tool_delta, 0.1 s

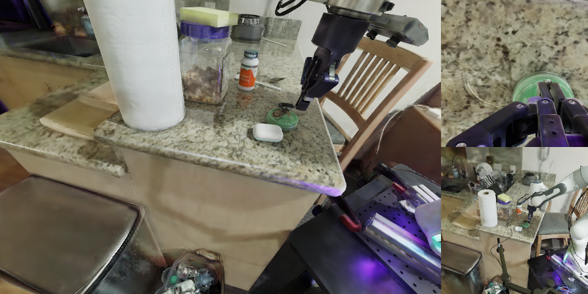R 195 188 369, -9 100 0, -12 -1 -99, 6. Camera 238, 4 66 75, 100 -6 0

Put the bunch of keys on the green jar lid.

R498500515501497499494
